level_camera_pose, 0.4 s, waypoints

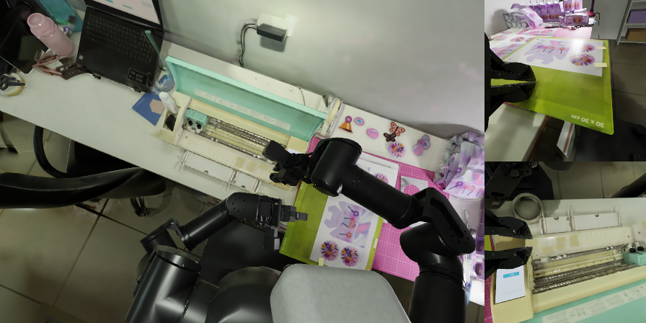R 118 918 183, -29 94 15, 49 1 87, 15. L 250 1034 26, 71 70 -9, -69 71 10, 0. Camera 1051, 0 97 24, 100 0 0
R530730296471594515549501587015 L562759256571570491431571510000

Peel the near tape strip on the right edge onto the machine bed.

R520742300468594514541500591011 L562759256571570491430571510000
